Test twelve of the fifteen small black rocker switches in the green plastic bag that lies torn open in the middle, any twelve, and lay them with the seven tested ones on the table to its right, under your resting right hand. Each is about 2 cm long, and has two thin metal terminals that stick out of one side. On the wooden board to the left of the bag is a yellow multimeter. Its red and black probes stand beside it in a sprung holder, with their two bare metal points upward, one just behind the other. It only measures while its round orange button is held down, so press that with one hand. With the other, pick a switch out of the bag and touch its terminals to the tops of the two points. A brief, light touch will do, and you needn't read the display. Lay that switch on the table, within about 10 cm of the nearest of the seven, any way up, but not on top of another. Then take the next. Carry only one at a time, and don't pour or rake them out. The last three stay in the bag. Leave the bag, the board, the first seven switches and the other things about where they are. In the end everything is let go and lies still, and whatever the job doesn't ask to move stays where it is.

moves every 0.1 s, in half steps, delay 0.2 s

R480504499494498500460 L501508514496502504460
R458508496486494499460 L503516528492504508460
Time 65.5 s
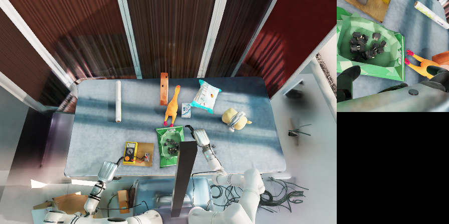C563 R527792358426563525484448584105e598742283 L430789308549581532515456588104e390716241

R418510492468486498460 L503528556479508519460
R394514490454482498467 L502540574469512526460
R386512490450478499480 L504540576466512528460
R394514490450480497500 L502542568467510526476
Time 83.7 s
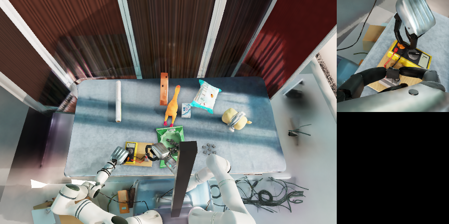C563 R470793328424563483460477589018e559730301 L431816327527596499533492594000e397716265

R638534505499494478490
R640536505499494476490
R638534503499494474490
R638534503499494474490
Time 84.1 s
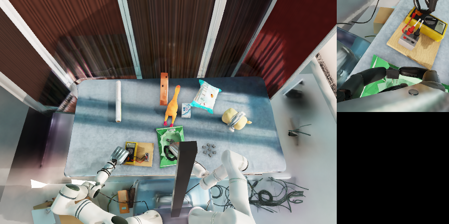C563 R498800329435573480455483587018e575722303 L431816327527596499533492594000e397716265

R638534503499492476490
R640536503501492476490
R634534503501494476490
R626532501499496480490
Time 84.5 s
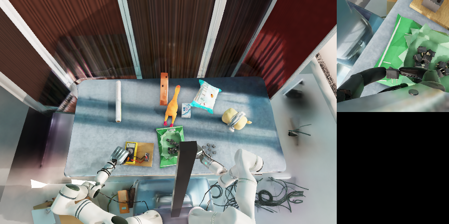C563 R526806330449583477449491585018e587714301 L431816327527596499533492594000e397716265

R608534500499496484490
R594538499501496486490
R554546497501496490490
R524554495500498494490
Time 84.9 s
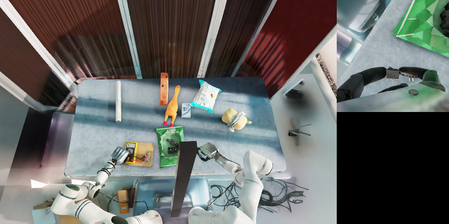C563 R550813331460589476446498584018e594713298 L431816327527596499533491594000e397716265

R500546492
R500536494
R498518496
R498508494
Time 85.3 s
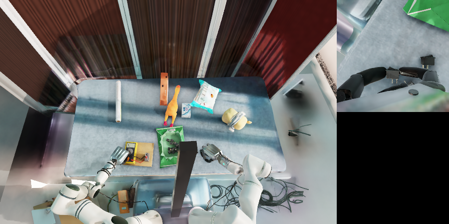C563 R555821332464590476445500583018e596719296 L431816327527596499533491594000e397716265

R498502496
hold
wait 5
R500500500500500500518
R500500500500500500518
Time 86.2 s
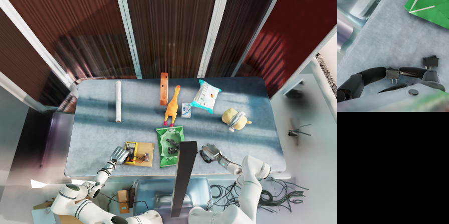C563 R555823331464590476445500583018e595720296 L431816327527596499533491594000e397716265

R500476500500500500515
R500452500500500500505
R463436516502494498500
R425436520504490496500
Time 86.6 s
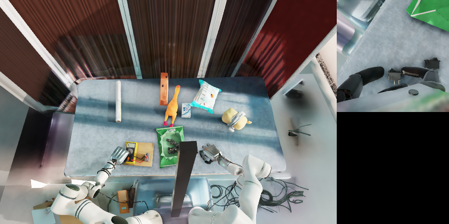C563 R554820330464590475445501583027e595718297 L431816327527596499533491594000e397716265

R384456526506488496500
R368482527504488496500
R355494522502486496500
R355494520504484496500
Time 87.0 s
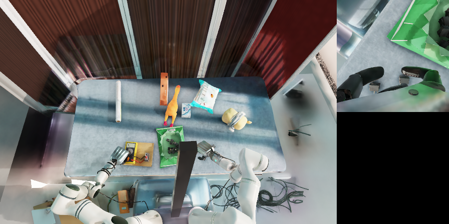C563 R538811334469592476439500579027e587708302 L431816327527596499533491594000e397716265

R367494521504486496500
R379496520502488496500
R403508515502492496500
R423516510502492498500
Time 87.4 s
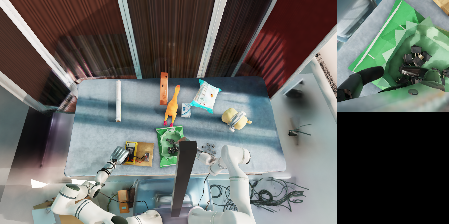C563 R511810338474593475431500573027e570708306 L431816327527596499533491594000e397716265

R458526504e480530497
R480526503
R496516500
R498504498
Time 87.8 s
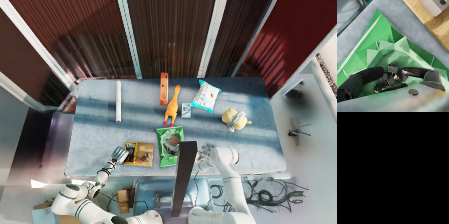C563 R499814340477594475428500569027e560712306 L431816327527596499533491594000e397716265

hold
hold
R498498502
R498498502
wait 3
R500516502500500500495
R500534502500500500495
R500538496
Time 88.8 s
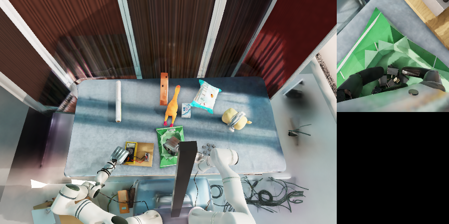C563 R498816340476594475428500569028e560714306 L431816327527596499533491594000e397716265

R502532494
R502516496
R502508496
R500504498
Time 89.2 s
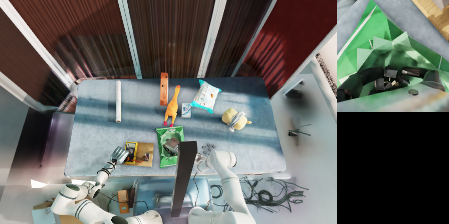C563 R498821341476594475428500570028e560720305 L431816327527596499533491594000e397716265

R500504498
R502502496
R502502498
hold
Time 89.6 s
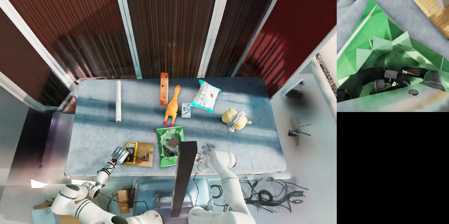C563 R498822340476594475428500569028e560720305 L431816327527596499533491594000e397716265

hold
hold
R500500500500500500474
R500500500500500500474
R500500500500500500485
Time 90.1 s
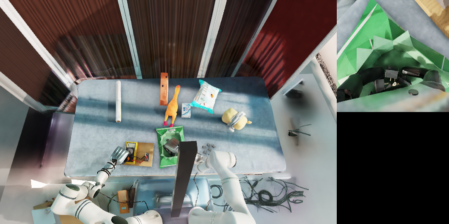C563 R498822340476594475428500569023e560720305 L431816327527596499533491594000e397716265

R500500500500500500485
R500480500500500500485
R500458498
R472428499493514518490
R446410493484526535490
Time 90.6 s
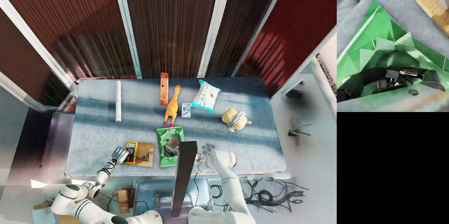C563 R499820339477594474428501569019e561718305 L431816327527596499533491594000e397716265

R427420486477532547490
R419434486475536551490
R417448478473536551490
R417450476471536553490
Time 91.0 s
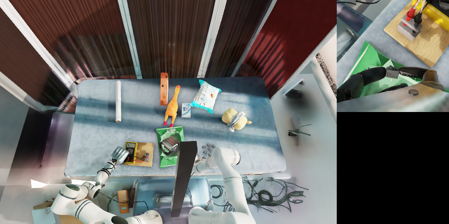C563 R488805337450581470442494582019e562714306 L431816327527596499533491594000e397716265

R425454480475532547490
R431456480478528541490
R439464483482524533490
R447470485485520527490
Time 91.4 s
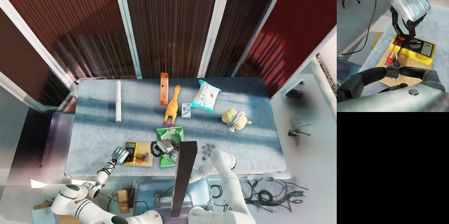C563 R472795333419553474465494594019e560723304 L431816327527596499533491594000e397716265

R460482490491514520490
R470490492495508512490
R486496497498504506490
R494496500
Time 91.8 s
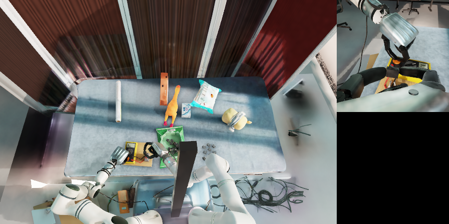C563 R462790330409536480478498597019e556730301 L431816327527596499533491594000e397716265

hold
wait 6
R500508500500500498490
R500516500498500496490
R500520498
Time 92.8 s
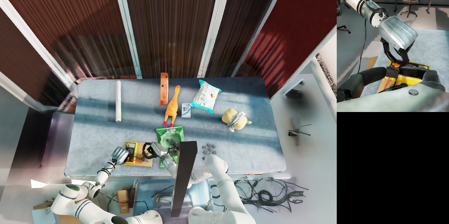C563 R461790330408535481479499598019e555732300 L431816327527596499533491594000e397716265

R498518498
R500516496
R500516496
R502514498
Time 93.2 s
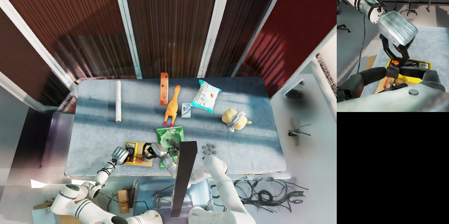C563 R461793330409536481479499598019e554733300 L431816327527596499533491594000e397716265

R502510498
R502506498e492496502
R502506498e492494502
hold
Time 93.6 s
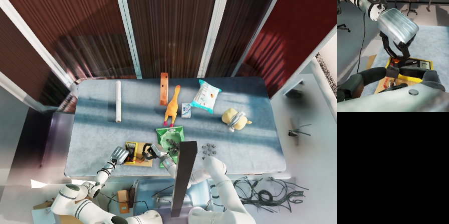C563 R461795330408535481479500598019e553734299 L431816327527596499533491594000e397716265

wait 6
R500498502
R502496504
R502498504494500502490
R500500500486500501490
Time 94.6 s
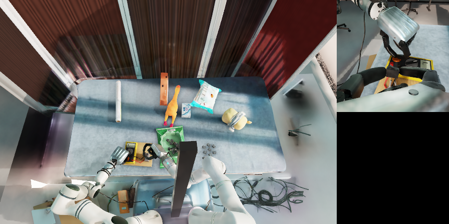C563 R461795330409536481479500598019e553733299 L431816327527596499533491594000e397716265

R500500498504500500490
R498498496526500499490
R508486494520498497490
R520470497506498494490
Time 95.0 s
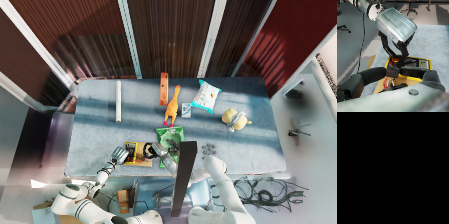C563 R462795331409536482479498598019e554732300 L431816327527596499533491594000e397716265

R567484520505498484490
R603512529505496478490e559448527
R626532535508494470490
R627534531508492466490
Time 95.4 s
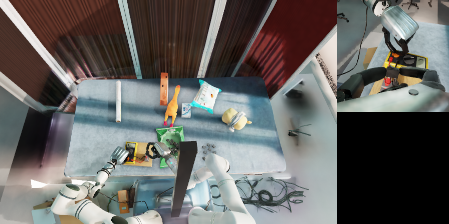C563 R470792332412545482476493597019e557728302 L431816327527596499533491594000e397716265

R629536531508492464490
R629536531510492462490
R629536529510490460490
R627536529510490460490
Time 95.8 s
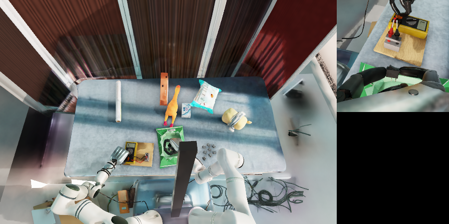C563 R496799339427565481470493595019e569718305 L431816327527596499533491594000e397716265

R627536529508492462490
R627536529508492462490e544480492
R621534526508492466490e545488490
R615532524505494472490
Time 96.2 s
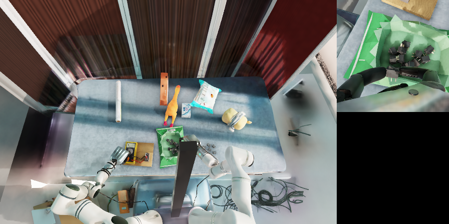C563 R522806345449584483462496592019e576710305 L431816327527596499533491594000e397716265

R595536519505494476490
R579540516505496480490
R544548504503498488490
R518556495498498494490
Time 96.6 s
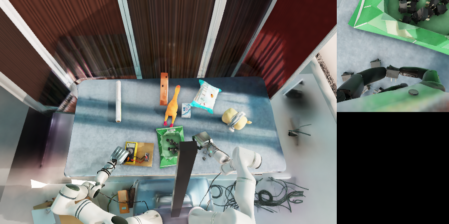C563 R543812351467593486457499591019e583710303 L431816327527596499533491594000e397716265

R500548492
R500534494
R498518494
R498510494
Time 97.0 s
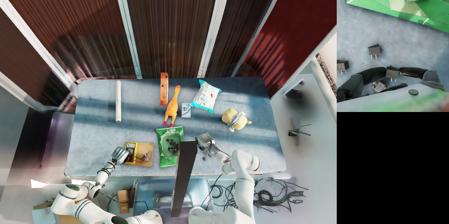C563 R547821352471595486457500590019e583717302 L431816327527596499533491594000e397716265

R498504494
R498504494
R498504494
R498504496
R498502496
